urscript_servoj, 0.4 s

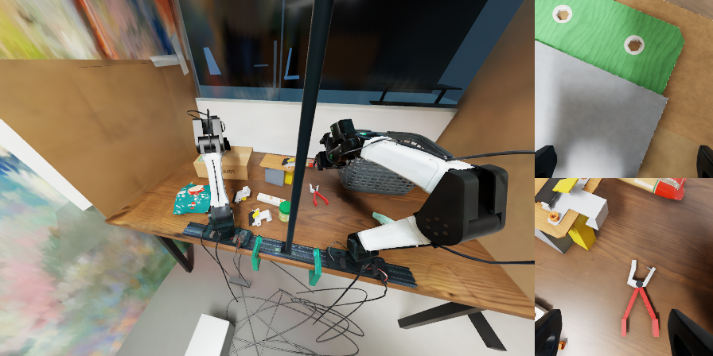R joints 26 68 62 -41 3 6, 304 -106 243, 63 24 -74, 35 -94 -1, 70. L joints 26 124 107 -42 -1 -5, 485 494 138, 44 25 -86, 51 -86 1, 91. Camera -296 9 621, 76 17 -63, 22 -98 0
servoj([0.4548, 1.1922, 1.0739, -0.7094, 0.0501, 0.1002]) # right
rq_move(92) # right
servoj([0.4572, 2.1711, 1.8644, -0.7371, -0.0162, -0.0920]) # left
rq_move(44) # left

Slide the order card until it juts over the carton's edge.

rq_move(94) # right
servoj([0.5205, 2.2708, 2.0508, -0.7119, 0.1074, 0.1153]) # left
rq_move(42) # left
